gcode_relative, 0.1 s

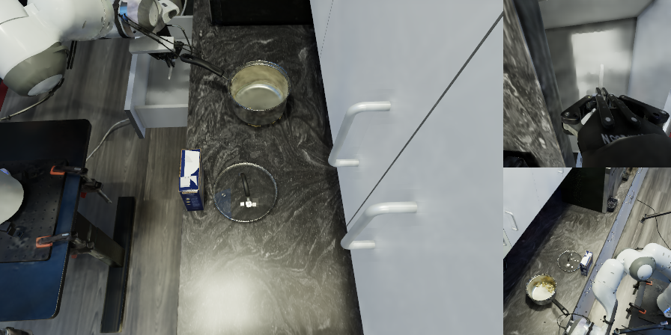R 458 488 -70, 12 -1 -99, -99 12 -12, 9. Camera 675 -422 880, 3 45 -89, 100 -7 0

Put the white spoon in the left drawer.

G91 G1 X0.4 Y0.0 Z-14.4 A0.0 B0.0 C0.0 S0.0
